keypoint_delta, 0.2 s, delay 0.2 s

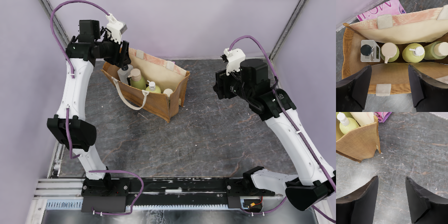R 182 636 477, -37 50 78, 90 0 43, 43. L -200 646 632, 46 60 65, 82 0 -58, 61. Camera 979, -2 87 50, 100 2 0

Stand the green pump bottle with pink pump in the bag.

done
